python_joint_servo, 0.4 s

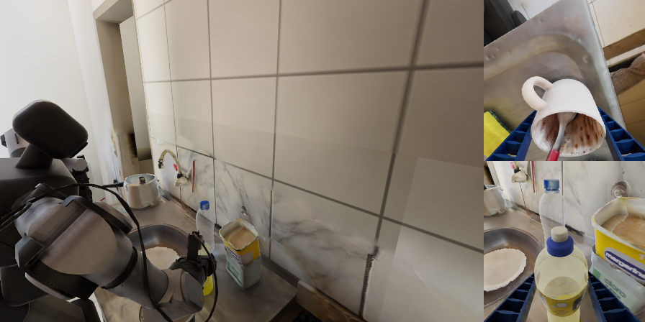R joints -46 -105 94 -104 -49 -48 -68, 369 -310 147, 67 67 -31, 71 -71 0, 59. L joints -54 115 -100 -95 129 36 -37, 192 563 43, 7 -4 -100, 39 92 -1, 75. Camera 16 -883 698, 66 69 -30, 73 -69 0
right.servo_j([-0.808, -1.825, 1.644, -1.820, -0.852, -0.843, -1.194])
right.gripper.move(0.059)
left.servo_j([-0.942, 2.011, -1.743, -1.665, 2.250, 0.634, -0.649])
left.gripper.move(0.075)

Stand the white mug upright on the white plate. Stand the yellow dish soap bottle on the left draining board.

right.servo_j([-0.824, -1.866, 1.631, -1.883, -0.863, -0.821, -1.194])
right.gripper.move(0.018)
left.servo_j([-0.952, 2.060, -1.695, -1.738, 2.160, 0.670, -0.738])
left.gripper.move(0.034)
